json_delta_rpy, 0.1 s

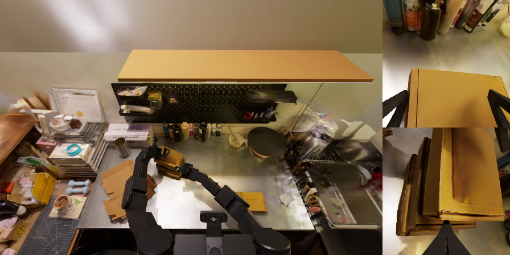R 551 155 120, 61 58 -54, 78 -32 53, 0. L 662 280 173, 61 -51 -61, -39 -86 34, 100. Camera -92 77 1235, 68 0 -73, 0 -100 0

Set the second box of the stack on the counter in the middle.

{"right": {"position": {"x": -4.2, "y": -6.3, "z": 3.1}, "rotation": {"roll": 0.2, "pitch": 0.4, "yaw": -0.9}}, "left": {"position": {"x": -5.5, "y": -5.0, "z": 3.1}, "rotation": {"roll": 0.1, "pitch": 0.0, "yaw": -0.2}, "grip": 0.99}}
